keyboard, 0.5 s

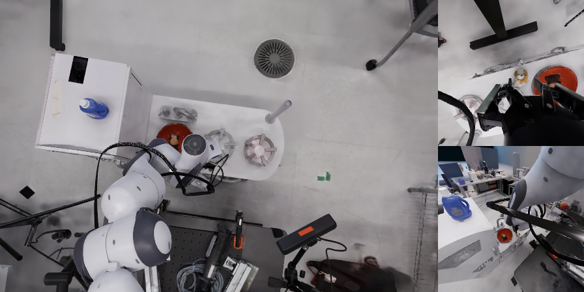R -83 1396 65, -2 99 -12, -93 2 38, 62. Camera 1474, 0 100 10, 100 0 0

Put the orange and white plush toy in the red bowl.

> x1
